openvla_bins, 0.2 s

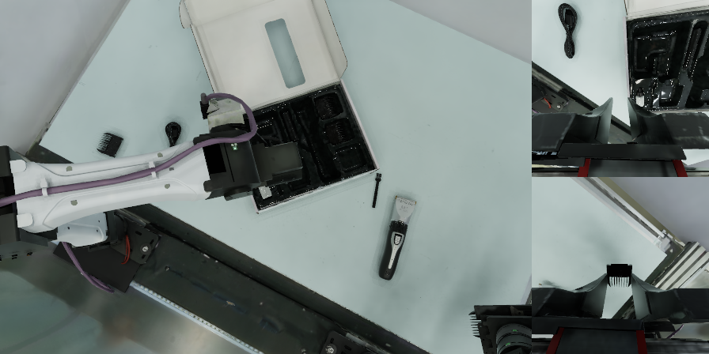R 410 271 622, 54 7 84, 13 98 -17, 46. L -61 -5 656, -14 -21 97, 97 -24 9, 30. Camera 757, 0 -17 -99

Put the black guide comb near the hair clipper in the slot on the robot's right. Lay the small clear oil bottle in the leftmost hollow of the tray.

118 114 130 128 128 124 100 115 124 130 125 129 133 87
